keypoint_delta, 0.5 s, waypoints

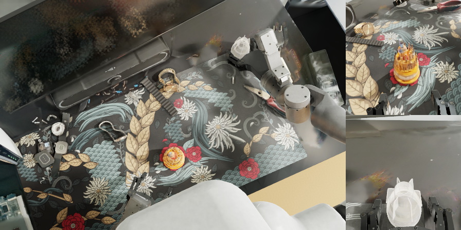R 188 1127 470, -41 50 77, 88 -1 48, 69. L -41 1088 96, 47 42 77, 85 0 -52, 65. Camera 1149, 0 97 24, 100 0 0

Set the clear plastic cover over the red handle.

R499500500496500497504500502 L501495502505495500497496504
